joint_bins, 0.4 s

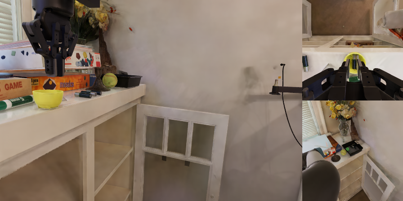R joints -200 -60 91 -121 -90 175, 655 -90 88, -1 0 -100, 25 97 0, 15. Camera 458 325 103, -2 -98 -18, -100 1 6

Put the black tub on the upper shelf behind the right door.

115 95 149 140 128 115 95
